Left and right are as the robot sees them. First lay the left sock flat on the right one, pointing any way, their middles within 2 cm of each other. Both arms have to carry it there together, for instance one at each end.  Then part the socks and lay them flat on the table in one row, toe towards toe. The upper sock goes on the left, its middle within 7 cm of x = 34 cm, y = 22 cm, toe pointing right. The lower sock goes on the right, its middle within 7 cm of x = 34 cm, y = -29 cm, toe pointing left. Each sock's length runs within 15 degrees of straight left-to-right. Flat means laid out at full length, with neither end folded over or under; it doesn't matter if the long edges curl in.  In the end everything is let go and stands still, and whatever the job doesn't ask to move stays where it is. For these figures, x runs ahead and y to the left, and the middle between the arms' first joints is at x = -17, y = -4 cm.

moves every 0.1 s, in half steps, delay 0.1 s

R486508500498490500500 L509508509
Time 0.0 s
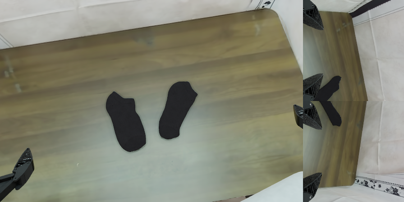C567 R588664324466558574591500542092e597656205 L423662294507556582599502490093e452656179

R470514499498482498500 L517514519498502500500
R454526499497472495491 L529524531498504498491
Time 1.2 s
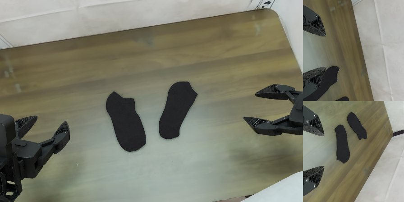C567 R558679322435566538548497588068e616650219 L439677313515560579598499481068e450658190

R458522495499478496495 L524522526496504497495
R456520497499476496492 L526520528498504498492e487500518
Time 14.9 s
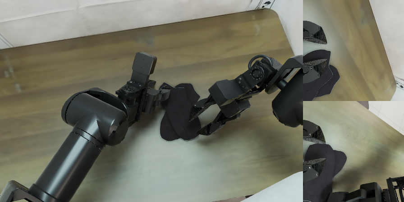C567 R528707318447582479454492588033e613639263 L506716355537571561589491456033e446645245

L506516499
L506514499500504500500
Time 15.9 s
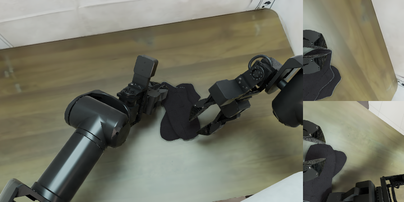C567 R528707318447582479454492588033e613639263 L507719355538570561589491455009e447644246

L501506494498502500492
L501506494498502502492
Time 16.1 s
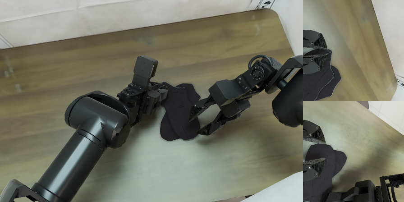C567 R528707318447582479454492588033e613639263 L507719355538570561589491455009e447644246

L499506496
L499506496
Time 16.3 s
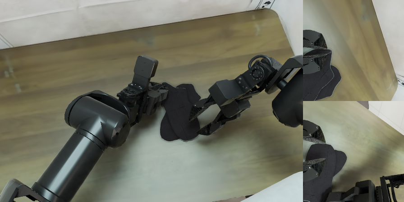C567 R528707318447582479454492588033e613639263 L507719355538570560588491454009e447644246

L499504496
L498504498
L498504498
L498504498
L500504498
L500504498
R499500504500504500500 L481484495500494500492
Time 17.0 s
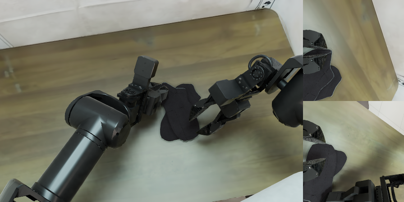C567 R528707318447582479454492588033e613639263 L507719355538570560588491454009e447644246

R498498510500506500500 L461466492500490500492
R495498517500510500500 L441458490500484498492
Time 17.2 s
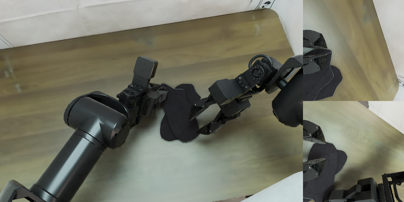C567 R529707319447582480455493589033e613639263 L505719353536571560590492456009e445645244

R494498523500514500500 L438452496505480497492
R490496525500516500500 L436456494504478499492
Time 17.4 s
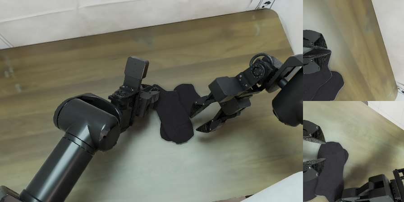C567 R529707321446582482459493591033e613639263 L499715352532571562592492462009e441645241

R493496515500510500500 L462470498502488498492
R492498515500510502500 L460472498503486496492
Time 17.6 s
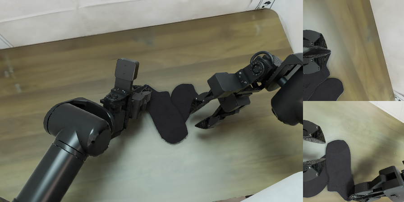C567 R528706323445582485464493593033e613639263 L493713350528571564594492468009e439646238

R492498523500516502500 L444474493503478496492
R490498525498518500500 L427476488502474498492
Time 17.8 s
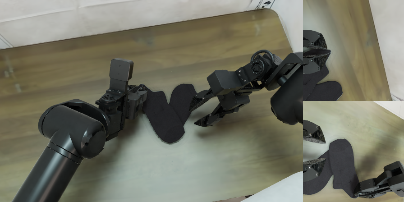C567 R528706326444582488470493595033e612639263 L487711349523571566597492476009e436647234

R492500513498510500500 L458480495502486498492
R491498517500510502500 L458484495502484498492e501514470
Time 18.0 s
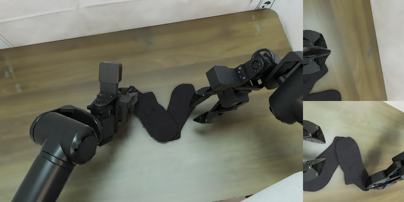C567 R527706327444582489473494596033e611640263 L482711348519571567598492481009e435648231

R494498525500518500500 L445484489502476498492e504518460
R492498527500520500500 L435486485503474496492
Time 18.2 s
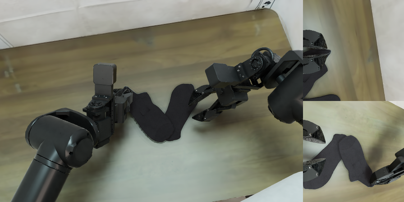C567 R527706330444582492478494597033e610640264 L477710346515571568599492487009e435649228

R490498523500518502500 L437486486505474497492
R492500525500520502500 L428486484504470499492
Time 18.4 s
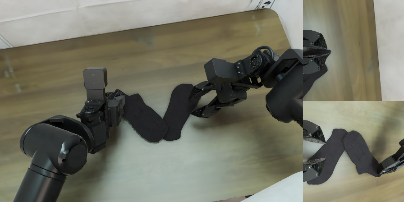C567 R527705333443582496485494599033e609641264 L471710344509571570600492496009e435651224

R492500523500518500500 L440490484502474498492
R491500521500520500500 L440488484502474498492
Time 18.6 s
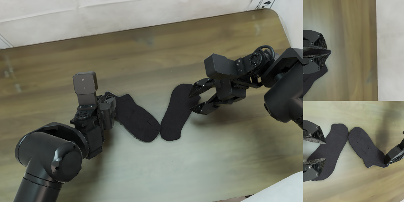C567 R527706335443582500493495600033e608641263 L464710342501571570599492506009e435652220

R492500525498524502500 L434486483502470498492
R493502519498518502500 L448488485504476499492e521516469
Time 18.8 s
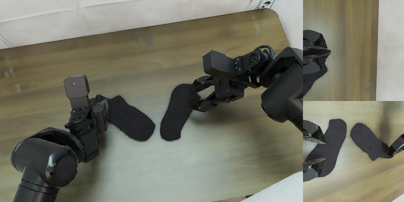C567 R526705338443582505501495600033e607642263 L457710339494571570598492516009e436653217

R493502519500520502500 L450488484505474497492e527516470
R496504524500526500500 L443488479503468496492
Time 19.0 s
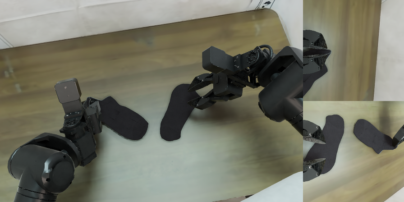C567 R526705340444582508508495600033e605643263 L452710337488571569597493524009e437654214

R493502515498518500500 L452488486502474498492
R493504517498520502500 L454488484504474499492
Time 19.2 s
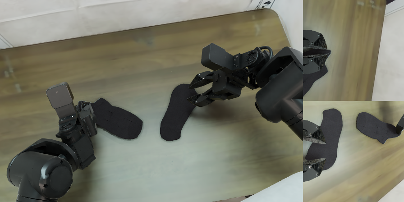C567 R526706343445582513516496599033e604644262 L446710334481571568594493534009e440656211

R498504526500528502500 L443486479505468497492
R495504515500518502500 L458490483503476496492
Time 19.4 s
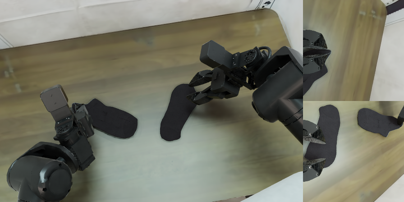C567 R526706345446582517525496597033e602645262 L441709332475571566590493543009e441656209

R494506513500520502500 L458490485502474498492
R498508522498532500500 L447492477504466499492
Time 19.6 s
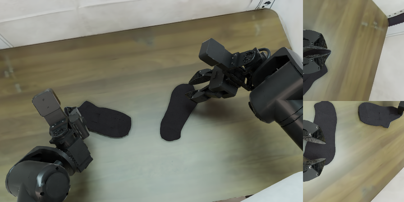C567 R526706347447582521532496595033e599646261 L436709330469571563586492550009e443657207

R495510519498536502500 L440498470504462499492
R495508519500536502500 L440504468502462498492
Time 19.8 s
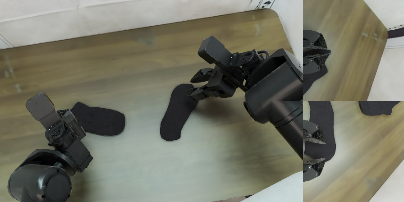C567 R526707350450582527543497590033e596648260 L431709326461571559579492561009e446658205

R501514516498536502500 L448508473502464498492e511504496
R500514512497536504500 L452512474502466498492e504500501
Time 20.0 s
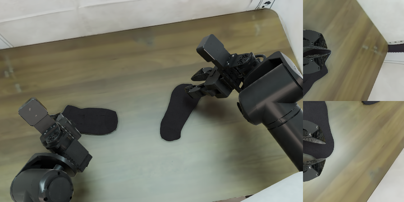C567 R527708352454582533555497584033e591650259 L425710323454571554570492571009e448659204

R499510506497522504500 L474508486502482500492
R498512502498520502500 L479510491502486498492
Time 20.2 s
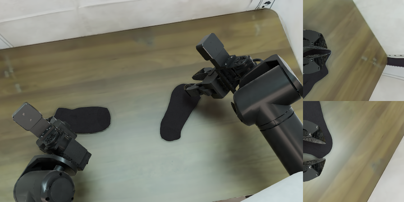C567 R527709353457582538564498577033e587652257 L421712320449571549563492577009e449659204

R505512507500524500500 L477512492502486498492
R498514500498522502500e478508486 L473512492502486500492e485496504
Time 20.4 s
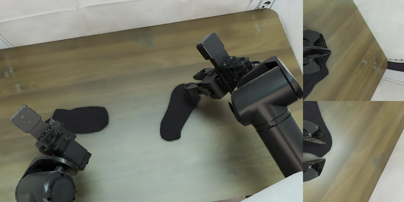C567 R528710355460582541570498572033e584652256 L419714319447571547560492580009e449659204

R500510498498512502500e497502495 L482504497502492500492e475494504
R500506500500510502500 L486502502
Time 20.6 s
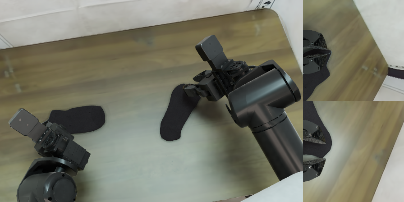C567 R527712354463582543574499567033e582653255 L417716317445571545556492582009e448659204

R503504505502512500500 L487502504
R500508498500512502500 L487504504
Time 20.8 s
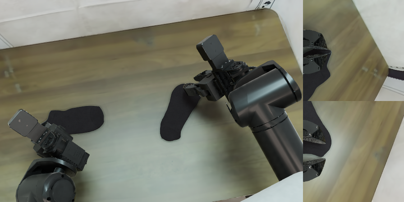C567 R528712355464582544577499564033e581653254 L416716317445571545557492582009e446658204

R501508496498510502500e501502496 L487502504
R502508498498510500500e506500501 L485500504e481494503
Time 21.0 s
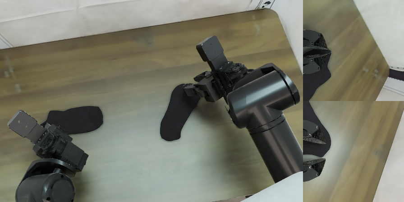C567 R528712355465582546579500561033e580654254 L416718317445571545557492582009e446658204

R504504503500508498500 L485500504502496500492e479494505
R500502502502506500500 L487500504
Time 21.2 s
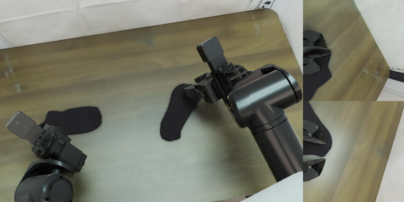C567 R529713355467582546581500558033e580654254 L414718317445571544556492582009e445658204

R498504498500506502500 L491500507
R501506496 L493498505
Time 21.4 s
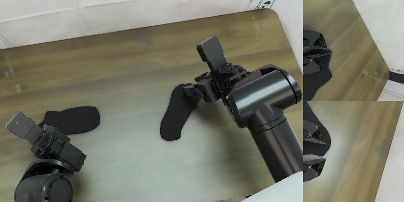C567 R529713355468582547583500556033e579654253 L414719317444571544556492583009e444657204

R498504498 L495496503
R498504498 L495496503
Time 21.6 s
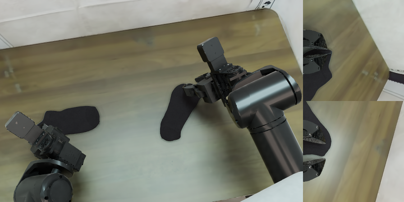C567 R529713355468582548583500556033e579654253 L413719317444571544556492583009e443657204

R498504498 L495496503
Re508498503 L495496503
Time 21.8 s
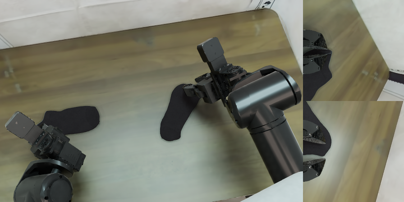C567 R529713355468582548583500555033e579654253 L413719317444571544556492583009e443657204

L497496504
L497496504
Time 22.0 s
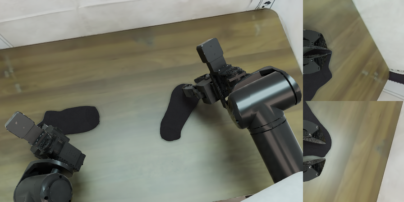C567 R528714355468582547583501555033e579654253 L413719317444571544556492583009e443657204

L498498502
hold
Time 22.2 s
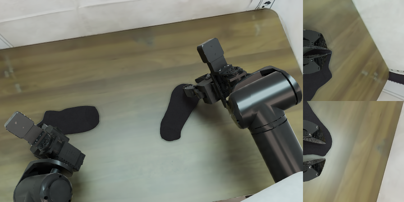C567 R529714355468582548583500555033e579654253 L413719317444571544555492583009e443657205

hold
hold
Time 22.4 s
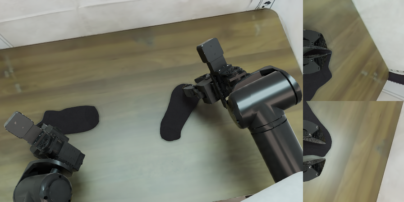C567 R529714355468582547583500555033e579654253 L413719317444570544555492583009e443657205

hold
hold
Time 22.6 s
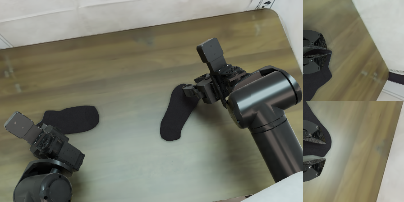C567 R529714355468582548583500555033e580654253 L413719317444570544555492583009e443657205

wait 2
R506518499500504500500 L500498502500500500526
R512536500500508500500 L500498502500500500526
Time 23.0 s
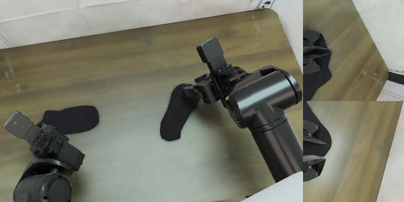C567 R529714356469582549584500555033e579654253 L413719317444570544555492583011e443657205

R511542494 L500476500502500500522
R505532495e515500496 L500454498502500500509
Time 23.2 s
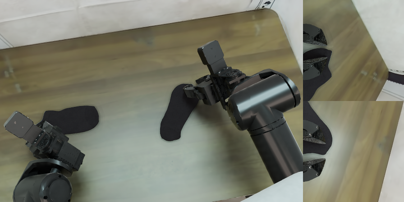C567 R530717355470582549585500553033e579655252 L413718317445570544555491583028e443657204

R502516498500500500466e522498504 L495434491504500503500
R504506499500500498466 L492432487
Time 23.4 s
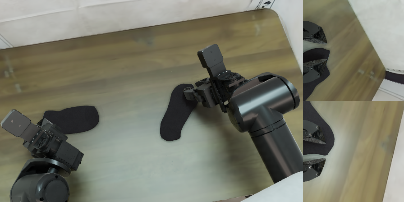C567 R530720355469582549585500553029e580655252 L413713317444570545555491583033e442657203

R505506497500500498475 L492440485503500505500
R498508489498500500491 L493462493
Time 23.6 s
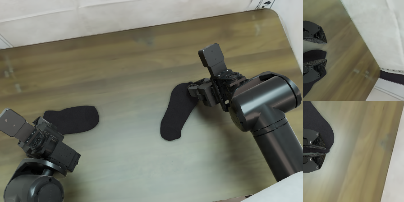C567 R531719356470581550585499552009e581654252 L412706315444569545555491583033e441656201

R499508492498500500491e519496507 L496476487501500504500
R499506492498500500491e523494510 L493476483503500507500
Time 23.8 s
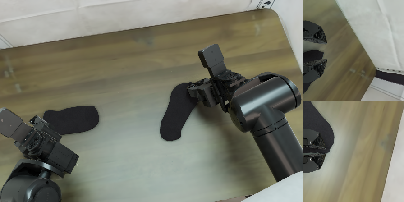C567 R530719356470581550585499552009e582654252 L412703315443568546555491583033e440656200

R503506496 L493476483503500507500
R502506498 L492482485e509502481
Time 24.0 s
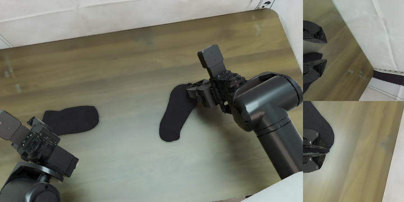C567 R530720355470582549585500553009e584654253 L411700313441566547556491583033e439656198

R502504498 L494484487502498502500e512504486
R503504496 L498488489504498503500
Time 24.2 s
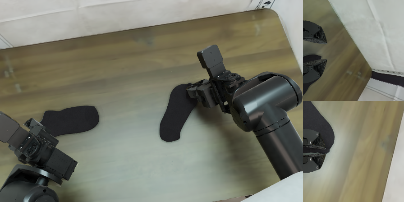C567 R530720355470582549585499553009e584654253 L410699311440565547555491583033e440656196

R502504498e523494510 L497490491
R502504498e526492512 L499492492
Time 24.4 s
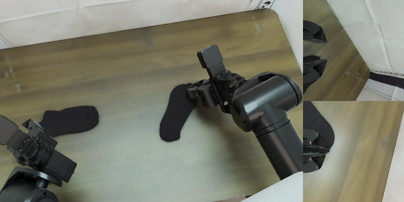C567 R530720355470581550585500552009e584654253 L410698311440564547555491583033e440656195

R504502499 L497490493502500502500
R504502499 L497490493
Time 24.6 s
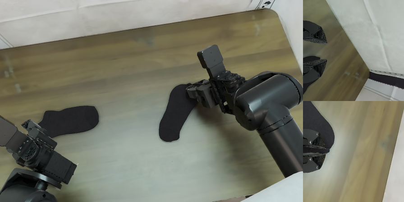C567 R530720355470581549585500552009e586653254 L410697310439564548555491583033e440656194

R504502499 L497492493
R504502499 L499494496e513504496
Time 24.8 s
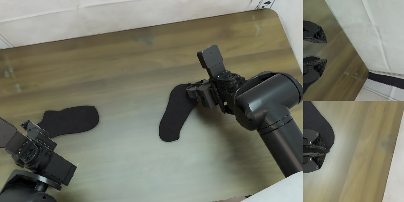C567 R530720355470582549585500552009e586653254 L410696310439563548555491583033e440656194

R504502499 Le512504498
R504502499
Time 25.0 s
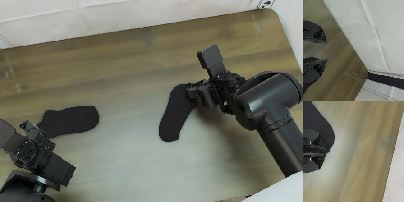C567 R530720355470582549585500552009e586653254 L409696309439563548555491583033e440656193

R504502499
R504502499
